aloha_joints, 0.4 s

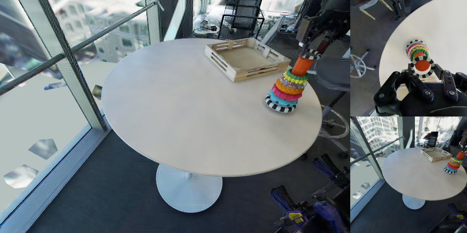R joints 3 -2 -13 -128 -1 125 11, 509 -96 211, -1 -1 -100, 33 94 -1, 60. Camera 276 493 443, 60 -33 -73, -48 -88 1
[0.050, -0.040, -0.234, -2.227, -0.021, 2.184, 0.194, 0.68]

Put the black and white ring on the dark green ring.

[0.050, -0.023, -0.233, -2.225, -0.012, 2.183, 0.190, 0.22]
